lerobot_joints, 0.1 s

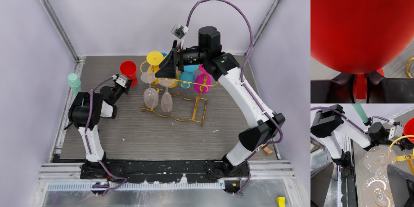R joints 28 94 106 -29 -56 13, 296 16 413, 7 98 -16, 87 -14 -46, 86. L joints -7 115 40 81 27 10, 470 177 129, 83 -56 9, -53 -82 -22, 10. Camera -170 25 965, 50 2 -87, -1 -100 -2
{"right_j1.pos": 27.5, "right_j2.pos": 94.3, "right_j3.pos": 105.9, "right_j4.pos": -29.2, "right_j5.pos": -56.1, "right_j6.pos": 13.1, "right_grip.pos": 99, "left_j1.pos": -6.7, "left_j2.pos": 114.6, "left_j3.pos": 39.6, "left_j4.pos": 81.3, "left_j5.pos": 27.2, "left_j6.pos": 10.0, "left_grip.pos": 11}

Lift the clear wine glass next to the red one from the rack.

{"right_j1.pos": 26.4, "right_j2.pos": 91.4, "right_j3.pos": 104.0, "right_j4.pos": -31.9, "right_j5.pos": -54.7, "right_j6.pos": 5.2, "right_grip.pos": 100, "left_j1.pos": -8.4, "left_j2.pos": 119.5, "left_j3.pos": 46.7, "left_j4.pos": 78.4, "left_j5.pos": 23.2, "left_j6.pos": 6.9, "left_grip.pos": 0}
